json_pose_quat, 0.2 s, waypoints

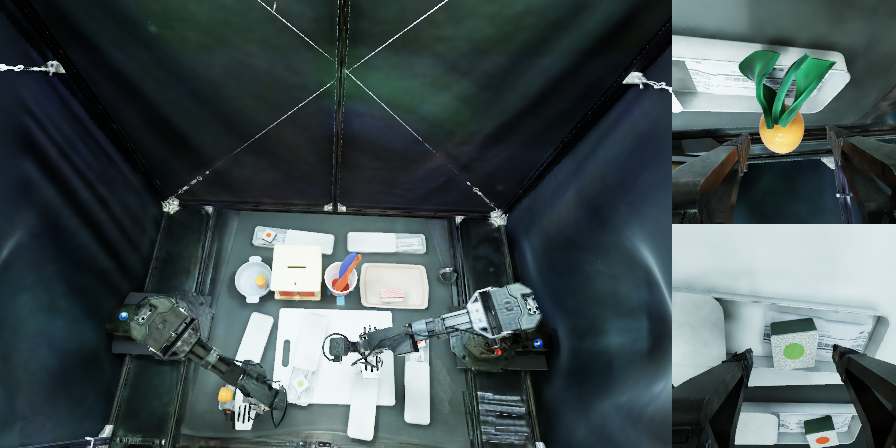R -66 -117 57, 0 2 -100, 100 4 0, 59. L -197 276 53, 0 60 -80, -100 1 0, 60. Camera -212 -6 1234, 43 0 -90, 3 -100 2
{"right": {"position": [-0.066, -0.117, 0.057], "rotation": [0.007, -0.693, -0.721, -0.004], "gripper": 0.059}, "left": {"position": [-0.197, 0.276, 0.053], "rotation": [0.223, -0.668, 0.673, 0.224], "gripper": 0.060}}

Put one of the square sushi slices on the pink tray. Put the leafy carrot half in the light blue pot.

{"right": {"position": [-0.065, -0.124, 0.045], "rotation": [-0.004, -0.690, -0.724, 0.004], "gripper": 0.060}, "left": {"position": [-0.194, 0.281, 0.041], "rotation": [0.232, -0.664, 0.674, 0.228]}}
